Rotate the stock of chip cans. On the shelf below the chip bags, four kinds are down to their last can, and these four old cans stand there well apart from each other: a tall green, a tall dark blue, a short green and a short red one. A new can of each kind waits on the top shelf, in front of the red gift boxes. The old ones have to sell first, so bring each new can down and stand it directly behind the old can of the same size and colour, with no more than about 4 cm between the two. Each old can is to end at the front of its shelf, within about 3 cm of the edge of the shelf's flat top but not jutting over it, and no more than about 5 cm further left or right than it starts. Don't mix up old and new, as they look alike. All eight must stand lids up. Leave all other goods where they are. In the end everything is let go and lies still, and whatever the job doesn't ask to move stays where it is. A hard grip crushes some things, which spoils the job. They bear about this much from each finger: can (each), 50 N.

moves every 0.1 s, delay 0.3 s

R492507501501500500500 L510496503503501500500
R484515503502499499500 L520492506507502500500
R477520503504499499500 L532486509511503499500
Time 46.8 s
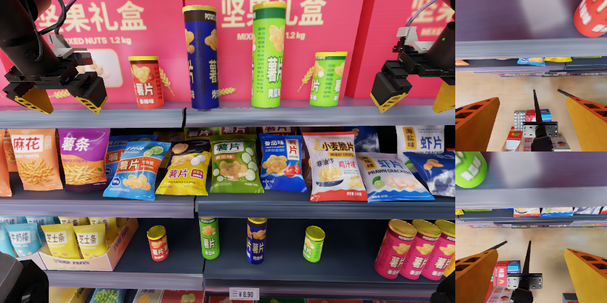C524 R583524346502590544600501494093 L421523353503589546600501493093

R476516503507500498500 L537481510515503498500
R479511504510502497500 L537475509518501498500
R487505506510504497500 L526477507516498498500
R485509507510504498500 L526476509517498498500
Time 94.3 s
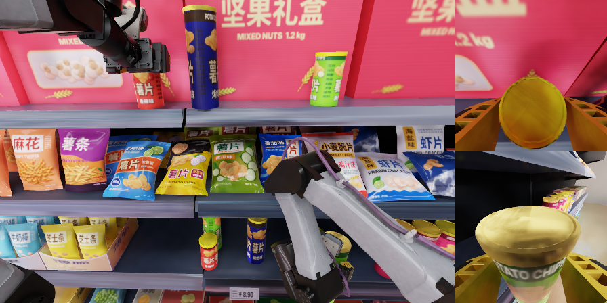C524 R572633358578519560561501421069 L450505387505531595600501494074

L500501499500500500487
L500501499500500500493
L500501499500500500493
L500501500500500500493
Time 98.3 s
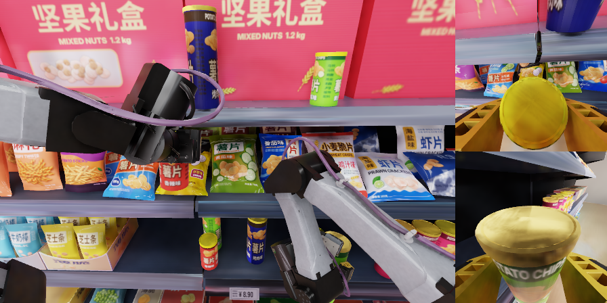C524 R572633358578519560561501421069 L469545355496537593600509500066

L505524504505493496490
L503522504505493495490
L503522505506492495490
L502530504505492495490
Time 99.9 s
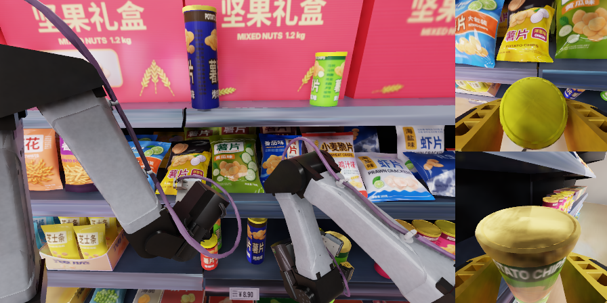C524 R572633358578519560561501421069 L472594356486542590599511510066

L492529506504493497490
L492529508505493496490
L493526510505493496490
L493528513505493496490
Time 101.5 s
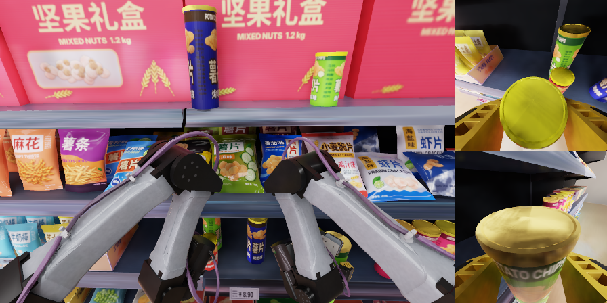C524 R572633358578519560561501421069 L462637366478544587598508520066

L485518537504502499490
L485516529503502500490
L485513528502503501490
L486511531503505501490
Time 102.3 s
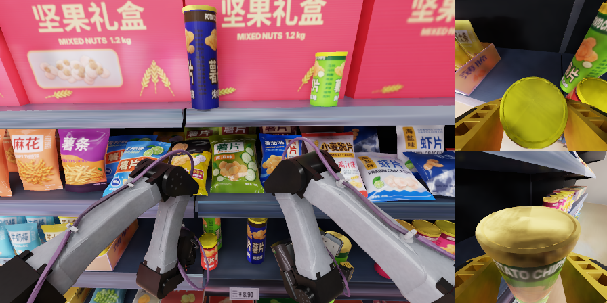C524 R572633358578519560561501421069 L452648385479542588598506520066

L482508535505509500490
L483506529505507500490
L483504529506508500490
L485504528505510500490
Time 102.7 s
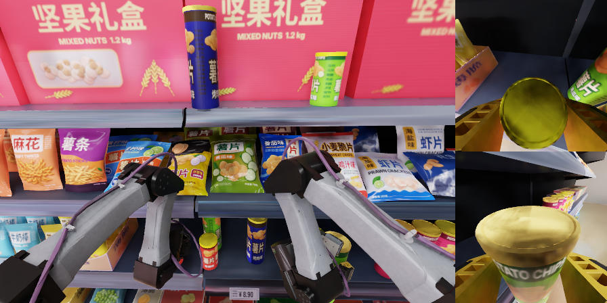C524 R572633358578519560561501421069 L445651395482541590598504517066

L484504529505510500490
L483504525505509500490
L490506517503508500490
L495509512501508500490
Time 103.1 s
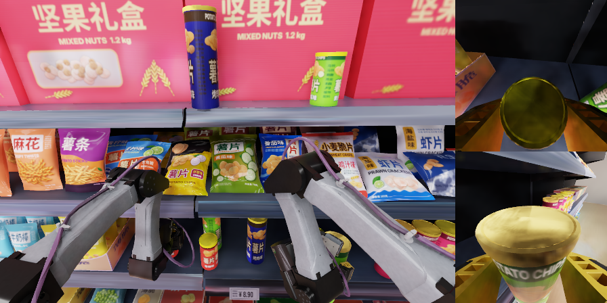C524 R572633358578519560561501421069 L438652405488536592599502512066

L497511509500507500490
L495510509501506500490
L494509506500504501490
L497512502500503501490
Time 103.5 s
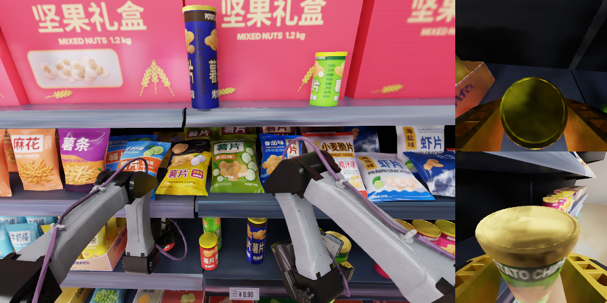C524 R572633358578519560561501421069 L433651411493532594600501508066

L499515499
L500516499
L499516499
L499514500
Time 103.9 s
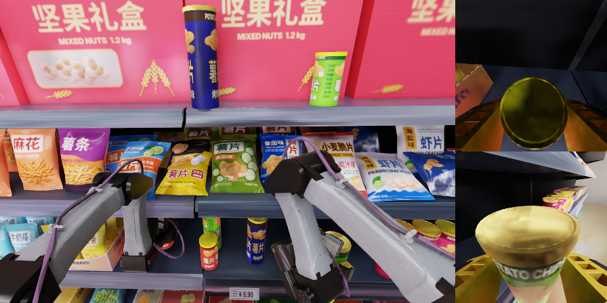C524 R572633358578519560561501421069 L432652413495531595600501505066

L499511501
L499510500
L499508499
L499508499
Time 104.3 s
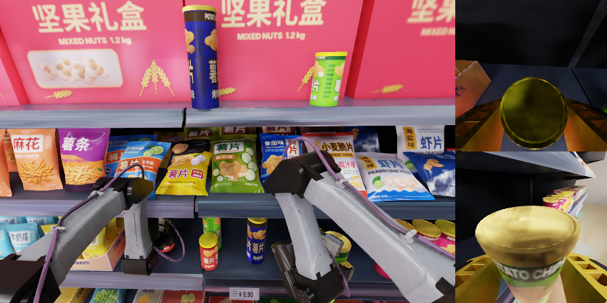C524 R572633358578519560561501421069 L432655413496532595600501504066

L498507499
L498507499
L498505499
L498503500
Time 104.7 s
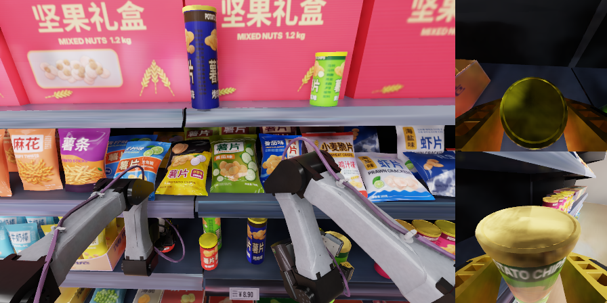C524 R572633358578519560561501421069 L432656413496532595600501504066

hold
hold
hold
hold
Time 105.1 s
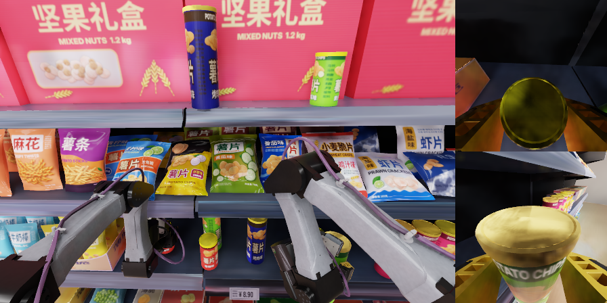C524 R572633358578519560561501421069 L432657413497532595600501503066

L500502499500500500528
L500504499499500500528
L500504499499500500519
L500503499
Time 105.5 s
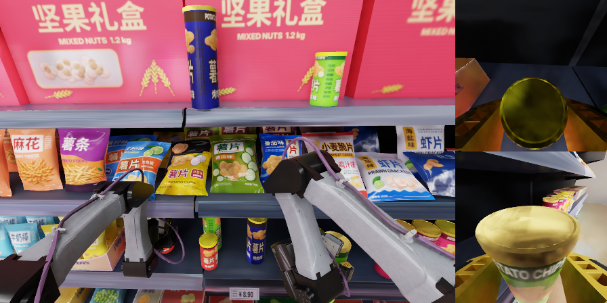C524 R572633358578519560561501421069 L432657413497531595600501503070

L500503499
L500503498
L501502487496500500500
L501500476493500499500
L500499462490500499500
L499488463492500499500
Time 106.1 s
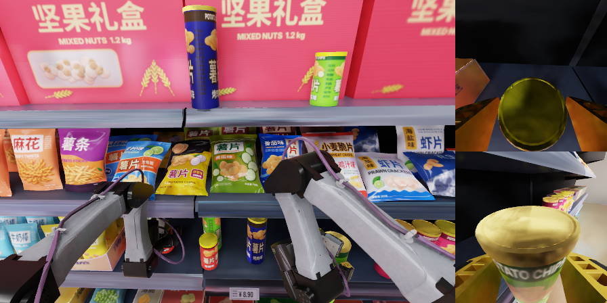C524 R572633358578519560561501421069 L432658413497531595600501503092

L499474480498500499500
L511467493503500499500
L522470496503500499500
L531477489501500499500
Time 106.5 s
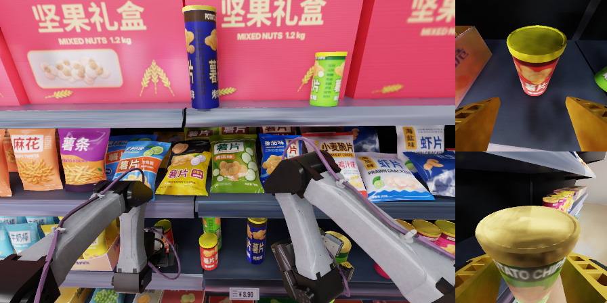C524 R572633358578519560561501421069 L431666395496549587600503502092

L529480492501499499500
L527482489501498499500
L525482489501496499500
L528482484501495499500
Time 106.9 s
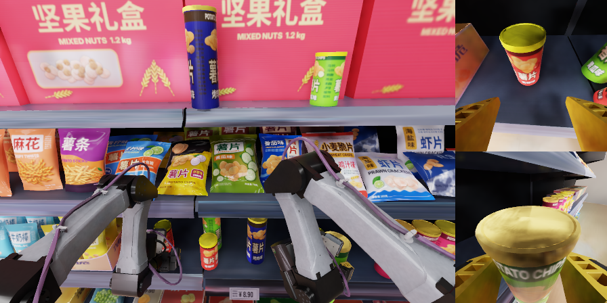C524 R572633358578519560561501421069 L437664389500553585600503498092

L524482489502496498500
L526481492504496498500
L527481493505495498500
L525481493505495498500
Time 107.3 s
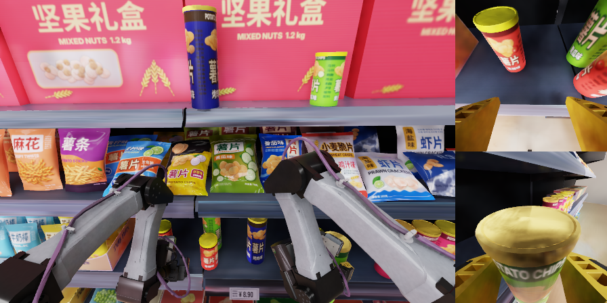C524 R572633358578519560561501421069 L446665380501558581600505495092

L534481495506497497500
L536481499507496497500
L536481502508495497500
L532483503507495497500
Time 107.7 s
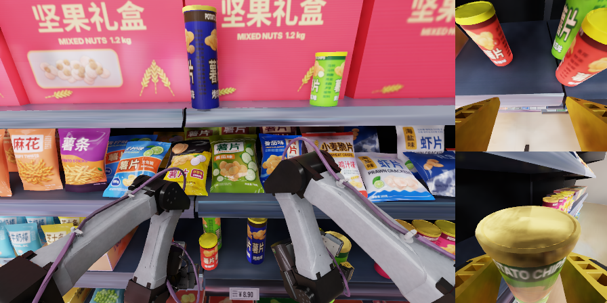C524 R572633358578519560561501421069 L455665374503559581600505493092

L526484506506495497500
L520486506504494498500
L517486505504494499500
L517486505504495499500
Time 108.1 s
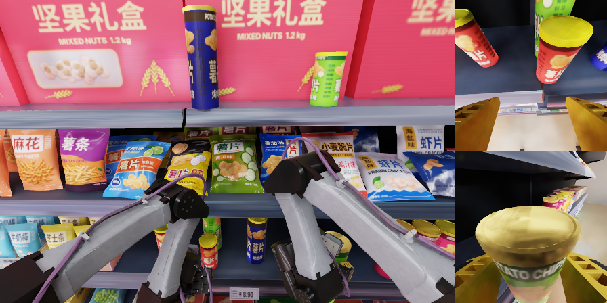C524 R572633358578519560561501421069 L466664372507556583599503490092

L515485506504495499500
L513485507503495499500
L512485507503495499500
L513485507503496498500
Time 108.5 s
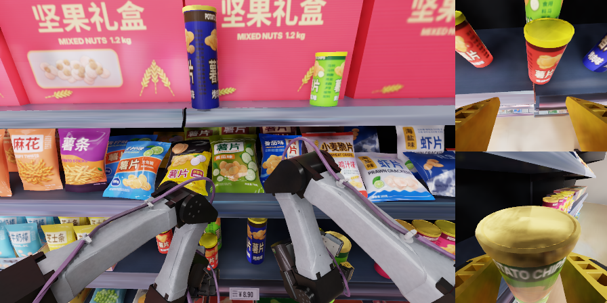C524 R572633358578519560561501421069 L471664371507554584599503490092

L515484507504496498500
L513484507504496498500
L510485507503496499500
L507485507503496499500
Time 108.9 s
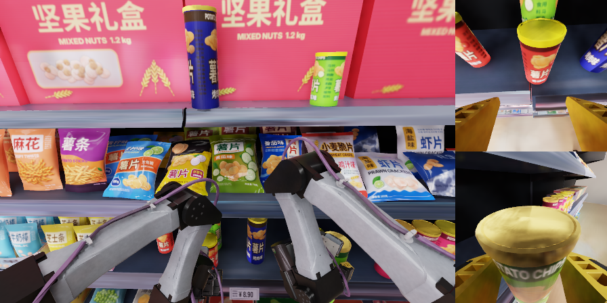C524 R572633358578519560561501421069 L474664370507553584600503491092

L505485507503496499500
L506485508503496499500
L506485508503496499500
L506486506502497499500
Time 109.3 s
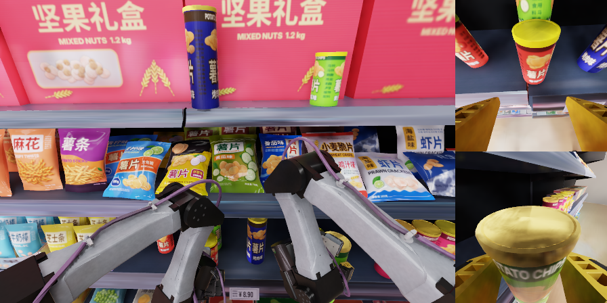C524 R572633358578519560561501421069 L475664370507553585600502490092

L503491503
L499498499
L496503497
L496504497
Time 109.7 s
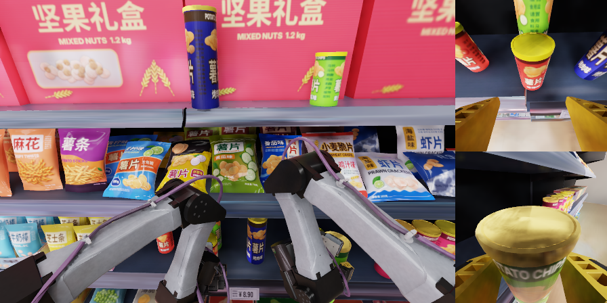C524 R572633358578519560561501421069 L477661372506551586600501493092

L498503497
L498502498
L498502498
L499502498
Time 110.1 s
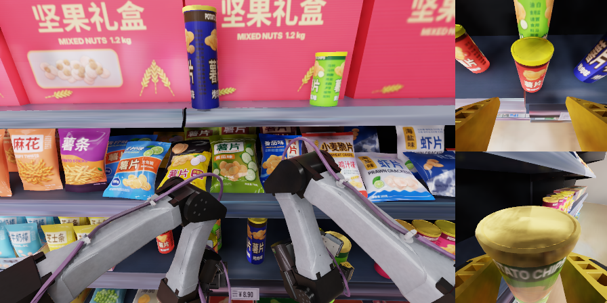C524 R572633358578519560561501421069 L478660373505550586600501494092

L499502499
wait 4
L501501511
L502501523
L503501532
L503500538
L504499529
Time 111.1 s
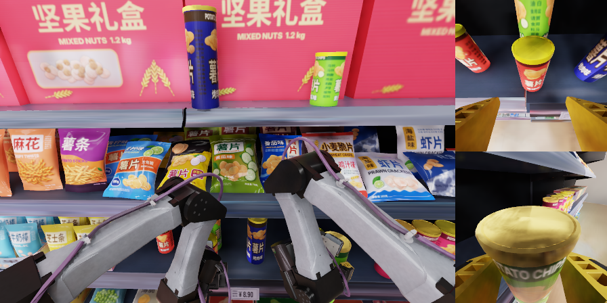C524 R572633358578519560561501421069 L477660373504551586600501494092

L506499524499503501500
L508499521499504501500
L508497524500503500500
L506496523
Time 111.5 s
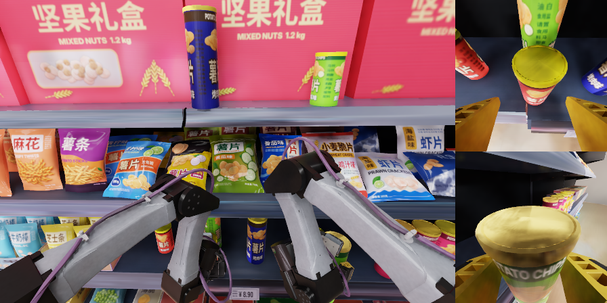C524 R572633358578519560561501421069 L476661382502551586600501497092

L505496519
L505496516
L506495516501503500500
L506495518501503500500
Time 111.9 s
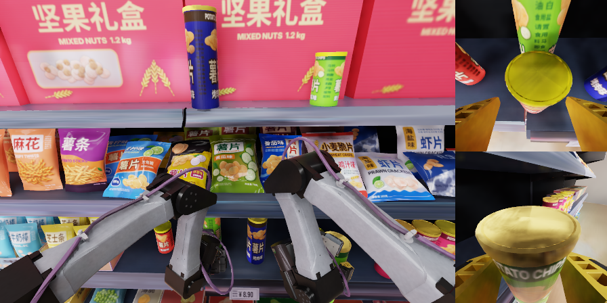C524 R572633358578519560561501421069 L477662387503551586600501496092

L506494519
L505495516
L505495511
L505495509
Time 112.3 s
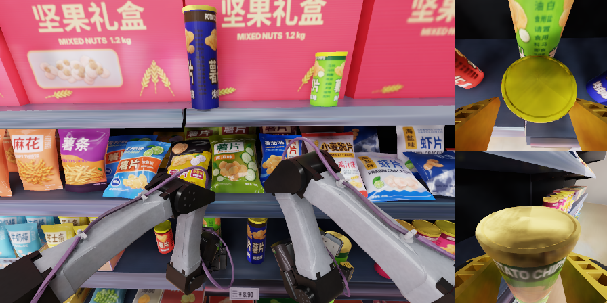C524 R572633358578519560561501421069 L477662390503551586600502496092

L506495509
L506494509
L506494509
L505494508
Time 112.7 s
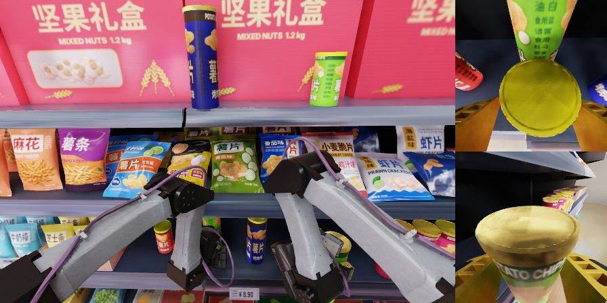C524 R572633358578519560561501421069 L477662391503552586600502495092

L503495507
L502495505
L502496503
L502496502
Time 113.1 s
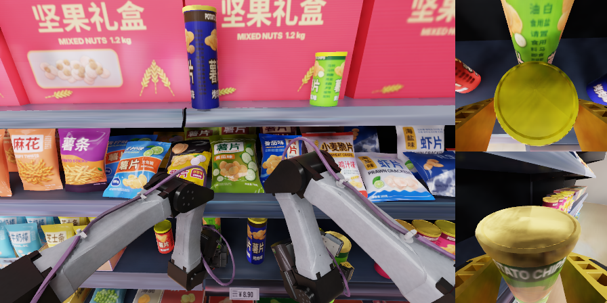C524 R572633358578519560561501421069 L478662392504552586600502494092

L502496502
L502496502
L501498501
hold
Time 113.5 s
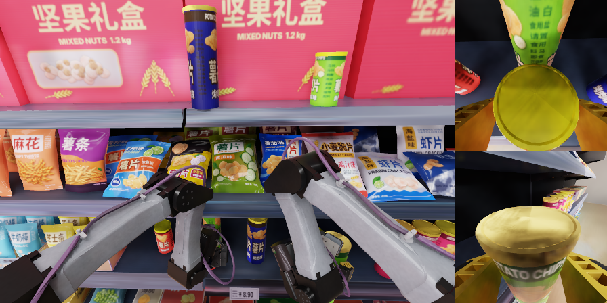C524 R572633358578519560561501421069 L478661392505551586600502493092

hold
hold
L500501499500500500493
L500501499500500500493
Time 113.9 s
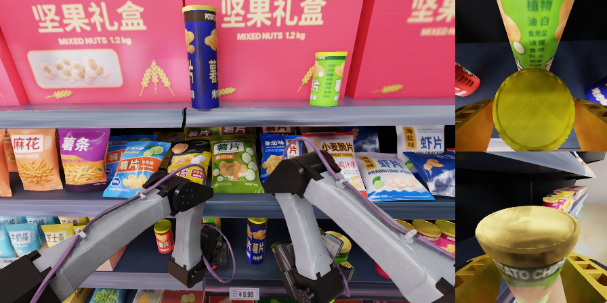C524 R572633358578519560561501421069 L479660393505551586600502493092

L500501499500500500487
L500501499500500500487
L500501499500500500487
L500501499500500500487
L500501499500500500487
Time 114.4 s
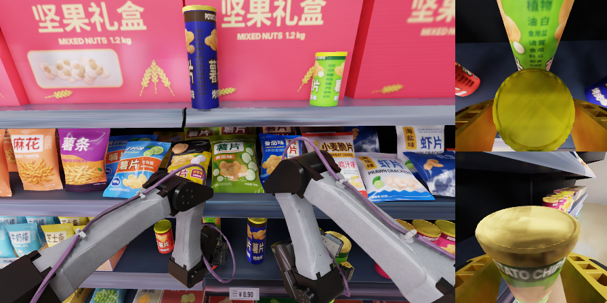C524 R572633358578519560561501421069 L479660393505551586600502493079

L500501499500500500487
L500501499500500500487
L500501499500500500493
L499501500500500500493
